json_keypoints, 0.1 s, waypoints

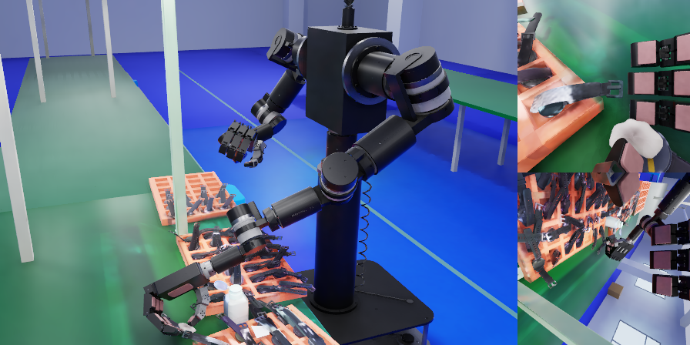R 356 -114 300, -29 94 -18, 84 34 42, 66, tips -28 91 161, -18 159 184, -22 182 160, -20 202 133. L 722 459 33, 9 -29 -95, -85 -53 8, 34, tips -22 -98 158, -33 -131 149, -39 -152 126, -38 -170 99. Camera 940 1680 945, -32 -88 -34, -94 34 0
{"right": {"points": [391.2, -226.7, 320.8, 319.9, -128.6, 281.4, 392.5, -99.2, 317.8], "thumb": [-27.5, 90.6, 161.3], "index": [-17.6, 158.5, 183.9], "middle": [-21.7, 182.1, 160.3], "ring": [-19.6, 201.8, 132.8]}, "left": {"points": [711.8, 493.1, 147.6, 699.4, 444.5, 35.3, 745.0, 472.8, 30.9], "thumb": [-21.7, -98.4, 157.7], "index": [-32.8, -131.0, 149.0], "middle": [-39.5, -152.4, 126.0], "ring": [-38.2, -169.7, 98.5]}}

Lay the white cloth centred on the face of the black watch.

{"right": {"points": [391.0, -226.8, 320.9, 320.2, -128.5, 281.6, 392.3, -99.5, 317.7], "thumb": [-26.9, 91.1, 160.8], "index": [-16.8, 159.3, 184.6], "middle": [-21.2, 182.7, 160.7], "ring": [-18.8, 202.7, 133.4]}, "left": {"points": [716.3, 493.1, 148.5, 706.5, 446.7, 35.8, 746.6, 471.0, 32.1], "thumb": [-21.5, -98.5, 157.7], "index": [-34.1, -123.9, 143.2], "middle": [-40.9, -144.4, 119.8], "ring": [-39.4, -161.8, 92.9]}}
